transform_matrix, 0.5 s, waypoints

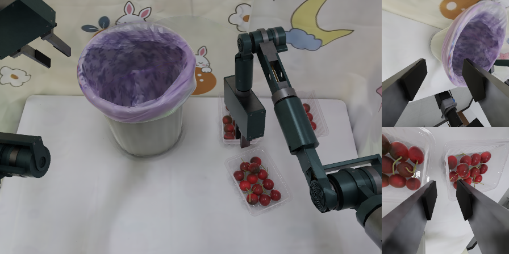R 520 -126 101, -28 -11 -95, -88 -37 30, 27. L 556 309 341, 12 -46 -88, 22 -85 47, 51. Camera 63 -33 942, 49 5 -87, 10 -100 0
right matrix: 0.388 -0.879 -0.277 0.520 -0.922 -0.372 -0.111 -0.126 -0.005 0.298 -0.955 0.101; gripper: 0.027
left matrix: 0.967 0.224 0.123 0.556 0.255 -0.851 -0.459 0.309 0.002 0.475 -0.880 0.341; gripper: 0.051

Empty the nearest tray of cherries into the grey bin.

right matrix: 0.477 -0.828 -0.294 0.501 -0.879 -0.451 -0.155 -0.139 -0.004 0.332 -0.943 0.045; gripper: 0.026
left matrix: 0.966 0.229 0.120 0.554 0.259 -0.847 -0.464 0.270 -0.005 0.479 -0.878 0.285; gripper: 0.033
